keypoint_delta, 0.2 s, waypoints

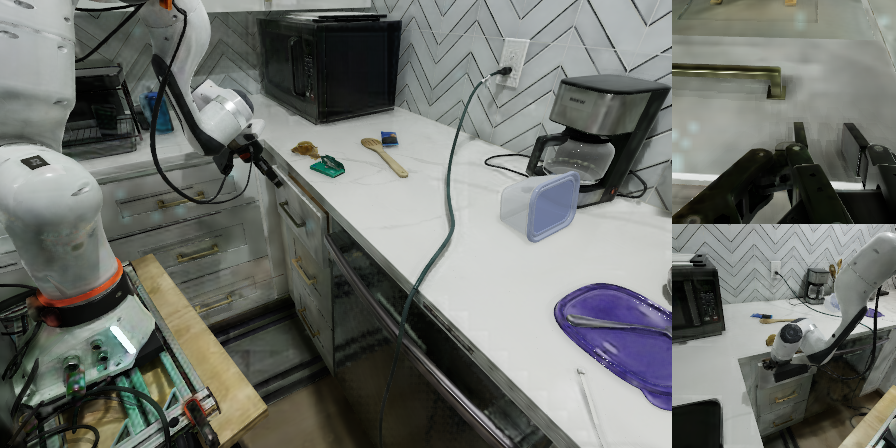R -196 489 964, 46 87 17, -46 6 89, 32. Camera 404, -1 56 83, 100 1 0

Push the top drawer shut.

R512507508498501495493502503
